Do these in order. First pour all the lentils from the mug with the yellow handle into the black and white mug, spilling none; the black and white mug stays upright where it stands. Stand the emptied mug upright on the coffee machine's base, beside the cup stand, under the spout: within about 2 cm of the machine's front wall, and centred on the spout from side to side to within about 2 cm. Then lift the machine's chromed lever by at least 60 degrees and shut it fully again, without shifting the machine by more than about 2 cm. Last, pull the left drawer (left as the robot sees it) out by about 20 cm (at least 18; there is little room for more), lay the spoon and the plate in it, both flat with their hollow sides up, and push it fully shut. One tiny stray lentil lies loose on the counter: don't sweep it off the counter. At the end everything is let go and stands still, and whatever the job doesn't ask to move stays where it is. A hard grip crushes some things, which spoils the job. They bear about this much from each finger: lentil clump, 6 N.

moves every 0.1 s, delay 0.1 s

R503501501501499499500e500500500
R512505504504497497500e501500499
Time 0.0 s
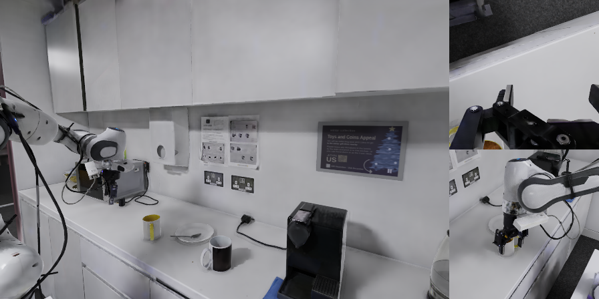C506 R365590499478597511441478578088e346506378

R525511507508494493500e503500498
R541517510512490488500e504500496
R552521510515486483500e506500495
R557522509516482480500e507500493
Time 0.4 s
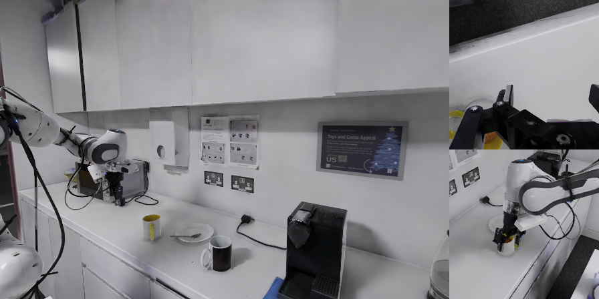C506 R375594503486597520434476571088e347506378

R557520507517479477500e508500492
R554518505516478476500e508500491
R548514503515477475500e507500491
R540511501514478476500e507500490
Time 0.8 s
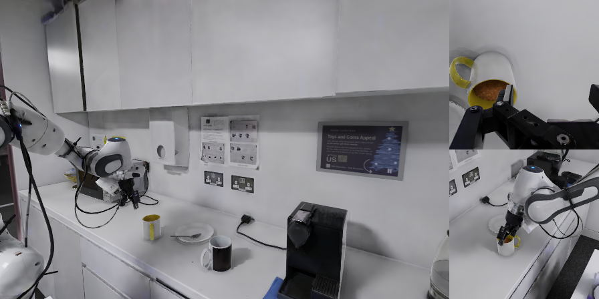C506 R391599505501595533418482555088e349506377

R531507499512479478500e506501490
R522504497509482481500e505501490
R513500497506487486500e503501491
R506498497504492492500e501501491
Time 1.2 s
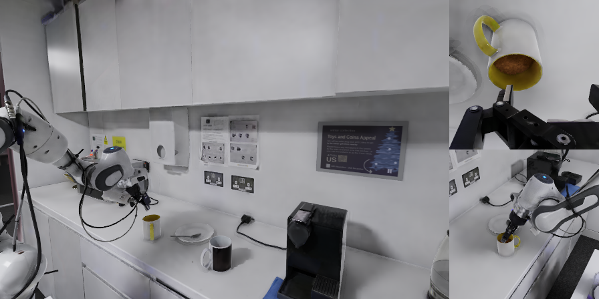C506 R401602505513589544407495537088e351506376

R501496497503495495500
R500495498502497497500
R499494497501498498500
R499494497501498498500
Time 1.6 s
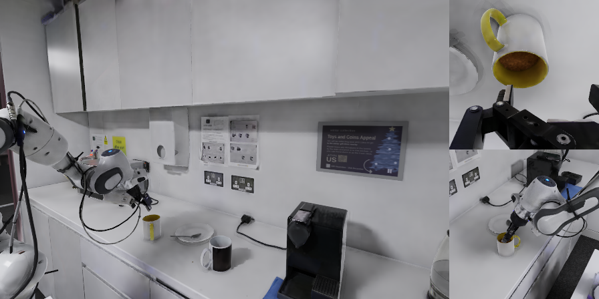C506 R403603505515587546406499534088e351506376

R499495497
R499497497
R500499498
hold
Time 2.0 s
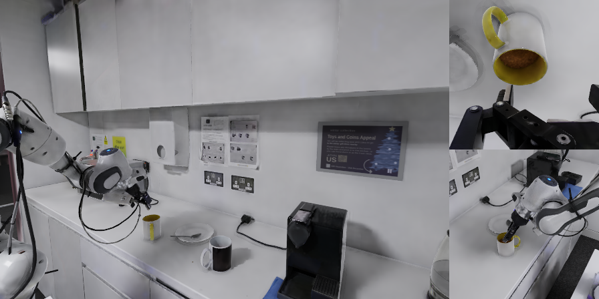C506 R402601505516587547405500532088e351506374

hold
R501501501
R501501502
R501501502
R500501502
R500501502
R500501502
hold
R501501502
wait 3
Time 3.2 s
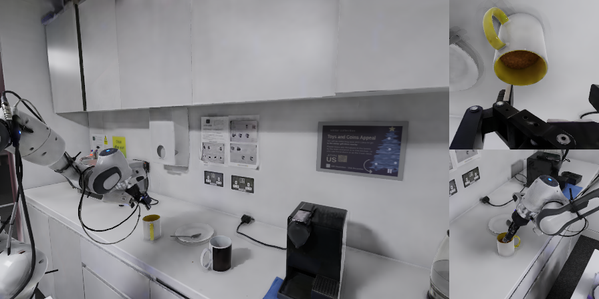C506 R402602504516587547405500532088e351506374

hold
hold
hold
hold
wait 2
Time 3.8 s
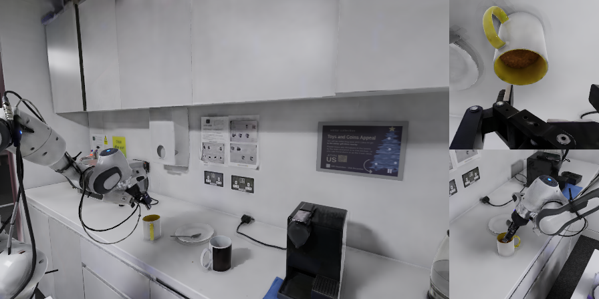C506 R402601505516587547405500532088e351506375

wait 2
R500509503500500500483
R500518506500500500483
R501528511500500500463
R501536514500500500474
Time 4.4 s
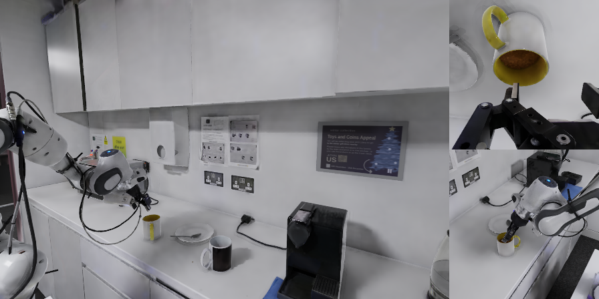C506 R403604506516587547405500532070e352506378

R501535513500500501471
R501530510500500501477
R501523508501500501484
R501516507501500501493
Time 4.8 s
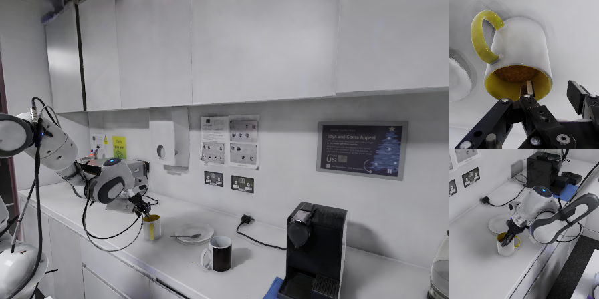C506 R403614509516587546405501532041e355505386

R501514507501500501494
R501513506
R501509505
R501505503
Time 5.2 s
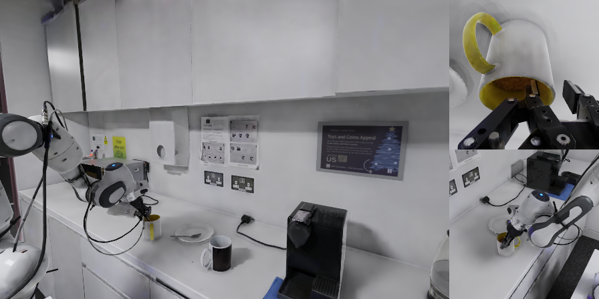C506 R403618510516587546405500531035e357505390

R501501502501501500464
R501499501501501500464
R500498501501501500467
R500498500501501500478
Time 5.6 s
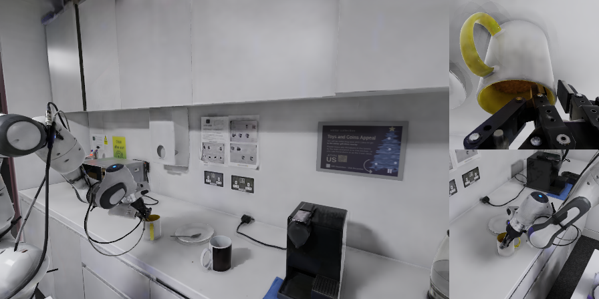C506 R404619511516587546405501531017e358506392

R500499500501501501488
R500499499501501501492
R500487499501501501492
R499476499501500500492
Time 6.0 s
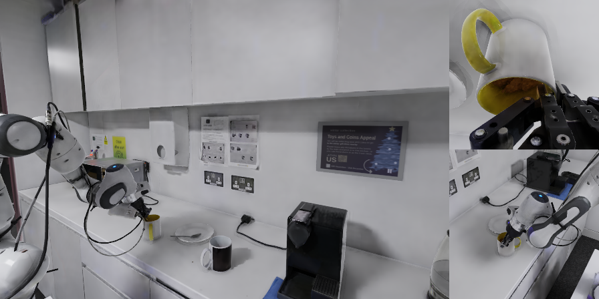C506 R404619511516587547405500532008e357506391

R505460497501502502492
R511445494501504504492
R524447488502510507492
R535454482503514510492
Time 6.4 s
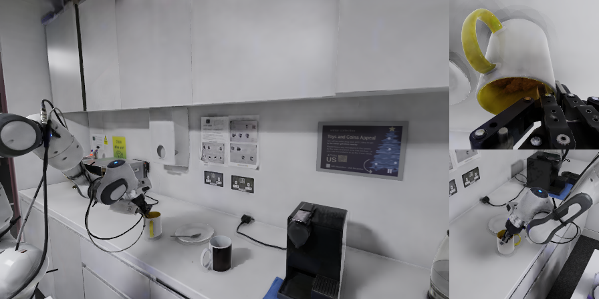C506 R406613511515587547406498534008e357505389

R531469482502513510492
R533478481502514511492
R534482482502515513492
R529483486502513512492
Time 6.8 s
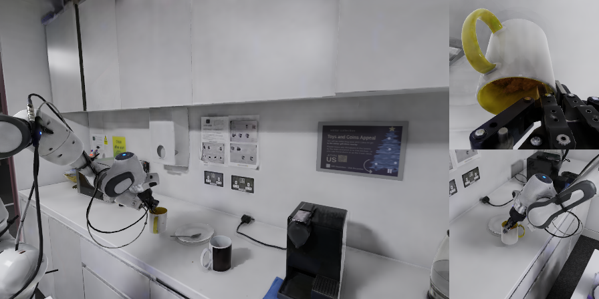C506 R416606506514587547413489548008e356505383

R533482486503514513492
R535481486503516513492
R529482488502513512492
R532483488502515513492
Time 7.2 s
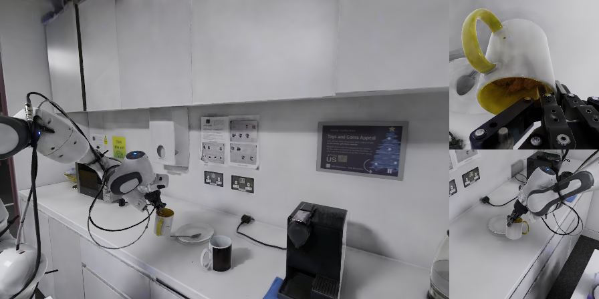C506 R428604500511588547425477561008e358505382

R535483488503516514492
R530485491503514512492
R534485490503515513492
R536485490503517514492
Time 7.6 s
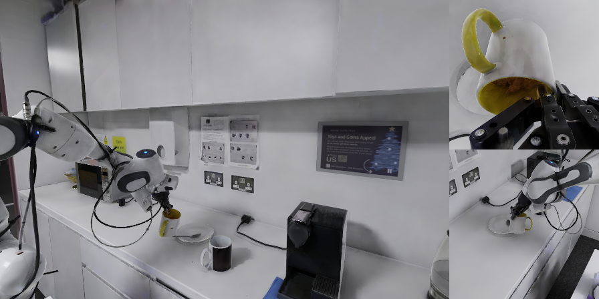C506 R436602496509587548436468570008e359505382

R529485493502514513492
R533485491502515513492
R536484490503516515492
R530485493503514513492
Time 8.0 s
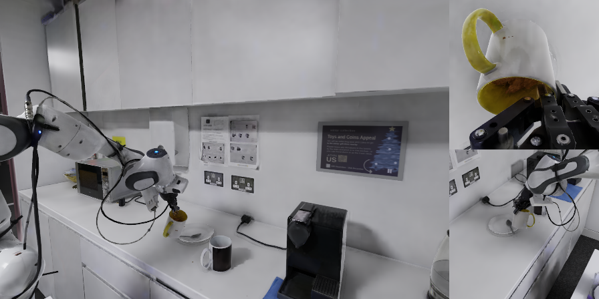C506 R446601491506587549452460578008e362505384

R534485491503515514492
R536484490503517515492
R530485493502514513492
R534484491502515513492
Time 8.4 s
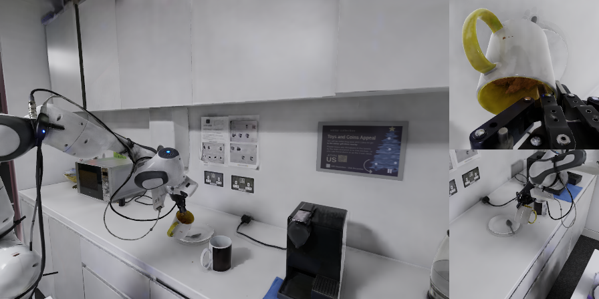C506 R456600487504586550470453583008e365506387

R537484491503516515492
R531485493503514513492
R535485491503515514492
R536484490503515514492
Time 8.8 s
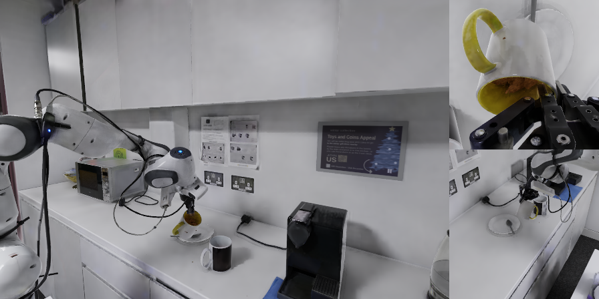C506 R467598482502585552490449585008e369507391

R533484492503514513492
R531484492503513512492
R527485494503511511492
R522486496502510510492
